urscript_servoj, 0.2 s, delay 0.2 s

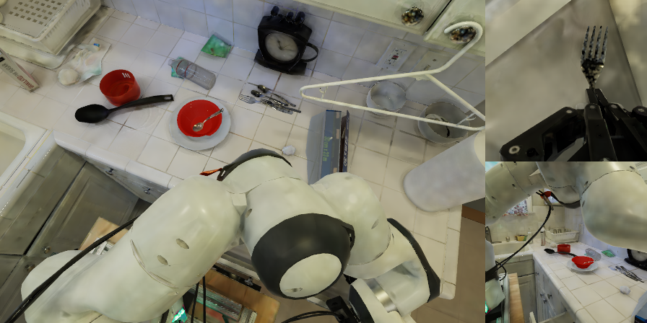R joints -26 60 -41 -109 87 121 -91, 289 -474 -96, 39 20 -90, 45 81 37, 4. Camera 166 -173 811, 35 15 -93, 40 -92 0
servoj([-0.4605, 1.0467, -0.7179, -1.9068, 1.5193, 2.1060, -1.5850])
rq_move(244)

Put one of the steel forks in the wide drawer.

servoj([-0.3408, 1.1099, -0.6836, -1.9464, 1.5860, 2.2939, -1.8306])
rq_move(254)
